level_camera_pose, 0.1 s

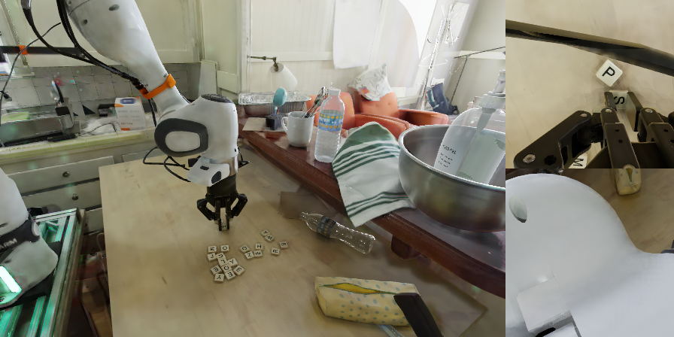R -74 459 562, 0 100 0, 97 0 25, 17. Camera 472, 1 45 89, 100 -1 0
R481615390500600500597500525017

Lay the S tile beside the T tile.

R481613391500600500597500525000
